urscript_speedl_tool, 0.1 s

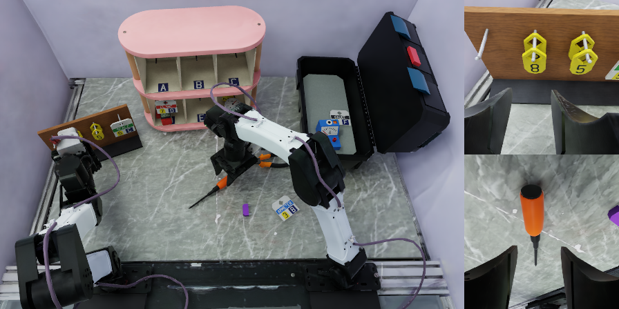R -1 902 473, 2 100 -2, 65 -3 -76, 44. L -420 828 507, -41 19 89, 91 0 42, 39. Camera 961, 2 85 52, 100 -2 0

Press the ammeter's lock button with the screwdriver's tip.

speedl(in_tool([0.006, -0.032, 0.036, 0.13, 0.04, -0.01]), a=5) # right
rq_move(126) # right
speedl(in_tool([0.000, 0.000, 0.000, 0.00, 0.00, 0.00]), a=5) # left
rq_move(137) # left
